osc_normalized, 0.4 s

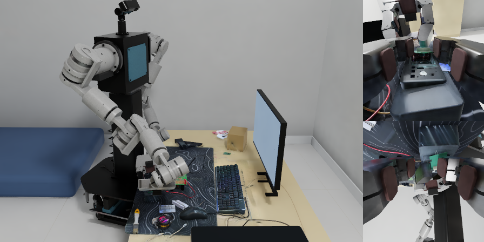R 316 -311 65, -35 74 -57, -91 -41 4, 51. L 277 -306 66, 40 -91 -8, -91 -39 -15, 50. Camera 940 -1678 962, -32 88 -34, 94 34 0

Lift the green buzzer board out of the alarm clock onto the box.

[0.001, -0.001, -0.002, -0.002, -0.004, 0.000, -0.02, 0.010, 0.003, 0.001, 0.000, 0.000, 0.000, 0.03]
